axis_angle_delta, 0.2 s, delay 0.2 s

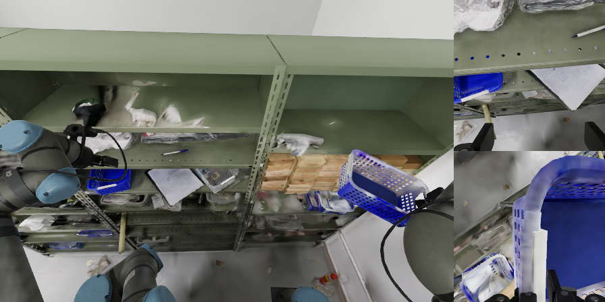R 322 -822 724, 28 51 -81, 34 74 58, 13. L 373 406 811, 49 -1 -87, -1 -100 0, 88. Camera -61 -56 1361, 70 0 -72, 4 -100 3

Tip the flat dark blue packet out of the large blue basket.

right position: 3.6 -3.1 7.5; rotation: -0.28 -0.39 -0.88 8.1; gripper: 0.0
